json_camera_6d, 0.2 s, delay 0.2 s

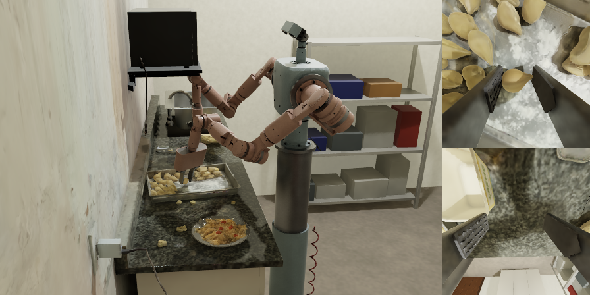R -123 -48 2312, 2 93 36, -9 -35 93, 82. L -167 150 1999, -21 80 56, 77 -22 60, 39. Camera 863, 0 -94 -34
{"right": {"position": [-0.123, -0.048, 2.312], "rotation": [-0.995, 0.048, -0.083, -0.095, -0.352, 0.931], "gripper": 0.082}, "left": {"position": [-0.167, 0.150, 1.999], "rotation": [-0.597, -0.564, 0.570, 0.773, -0.216, 0.596], "gripper": 0.039}}

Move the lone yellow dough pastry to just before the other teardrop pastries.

{"right": {"position": [-0.123, -0.048, 2.312], "rotation": [-0.995, 0.046, -0.084, -0.095, -0.352, 0.931], "gripper": 0.082}, "left": {"position": [-0.170, 0.168, 2.008], "rotation": [-0.600, -0.568, 0.563, 0.771, -0.224, 0.596], "gripper": 0.038}}
